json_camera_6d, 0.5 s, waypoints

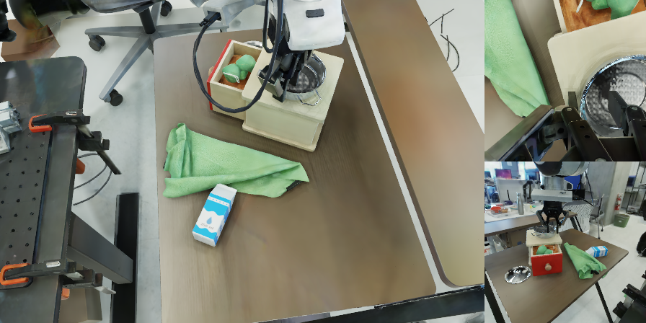R 74 -127 619, 0 46 89, 59 -72 37, 38. Camera 624, 0 -46 -89
{"arm": {"position": [0.074, -0.127, 0.619], "rotation": [-0.811, -0.522, 0.266, 0.586, -0.721, 0.371], "gripper": 0.038}}

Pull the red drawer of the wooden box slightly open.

{"arm": {"position": [0.066, -0.140, 0.586], "rotation": [-0.815, -0.518, 0.259, 0.579, -0.723, 0.376], "gripper": 0.066}}
